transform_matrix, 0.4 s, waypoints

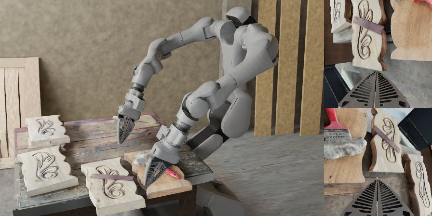R 638 150 90, 44 33 -83, 88 1 48, 0. L 634 522 89, 51 -8 -86, -86 0 -51, 0. Camera 1000 1686 821, -32 -88 -34, -94 34 0
right matrix: -0.169 0.880 0.444 0.638 0.943 0.012 0.334 0.150 0.288 0.475 -0.831 0.090; gripper: 0.000
left matrix: -0.036 -0.862 0.506 0.634 -0.997 -0.003 -0.077 0.522 0.067 -0.507 -0.859 0.089; gripper: 0.000

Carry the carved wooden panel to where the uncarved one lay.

right matrix: -0.299 0.684 0.665 0.725 0.910 -0.005 0.415 0.167 0.287 0.729 -0.621 0.073
left matrix: -0.040 -0.613 0.789 0.715 -0.999 0.005 -0.047 0.545 0.025 -0.790 -0.612 0.072
